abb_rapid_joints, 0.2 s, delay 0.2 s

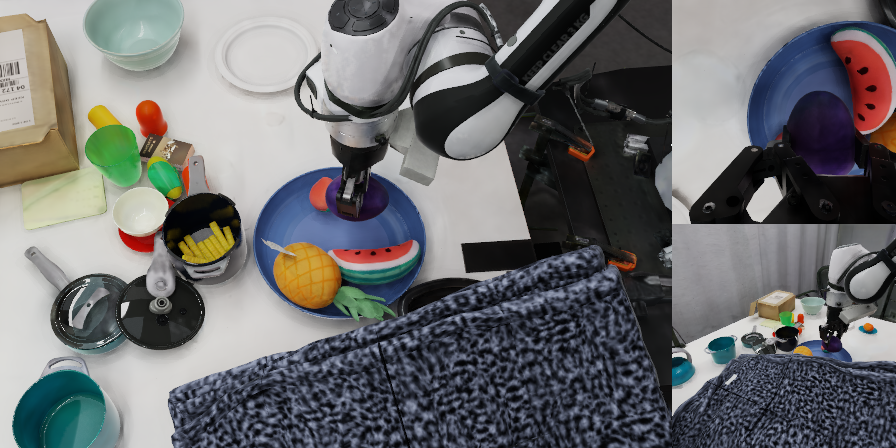R joints 1 13 3 -129 -2 142 25, 539 34 103, -1 0 -100, 33 95 -1, 56. Camera 606 569 943, -3 -50 -86, -100 8 -1
MoveAbsJ [1.0,13.3,2.6,-128.9,-2.5,142.2,25.2], vmax, fine, tool0;
g_MoveTo 56.1;

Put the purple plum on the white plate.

MoveAbsJ [0.7,13.7,2.5,-128.6,-2.5,142.6,25.1], vmax, fine, tool0;
g_MoveTo 16.2;
